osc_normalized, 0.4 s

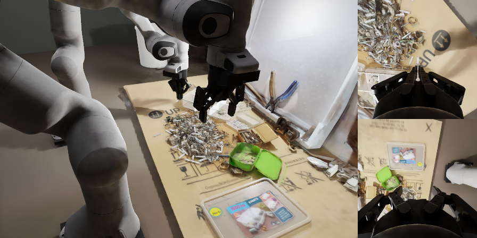R 329 -303 302, -3 1 -100, -100 1 3, 85. L 478 232 96, 1 0 -100, -55 83 -1, 4. Camera -20 -766 647, 38 76 -53, 90 -44 0

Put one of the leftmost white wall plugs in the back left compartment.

[0.000, 0.000, 0.000, 0.000, 0.000, 0.000, -1.00, 0.228, 0.105, 0.054, -0.006, -0.003, 0.458, 1.00]
